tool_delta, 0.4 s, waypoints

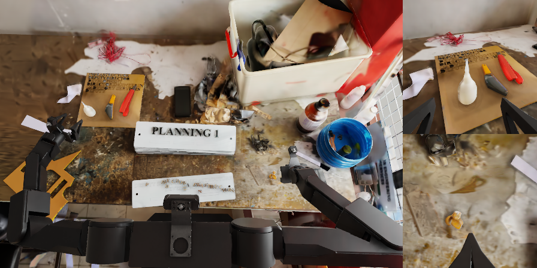R 362 1143 286, -7 93 35, 99 4 11, 0. L -534 1111 502, 36 25 90, 93 0 -37, 75. Camera 1234, 1 93 37, 100 -1 0

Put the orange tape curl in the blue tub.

R500496509508495468514 L500500500501500501501
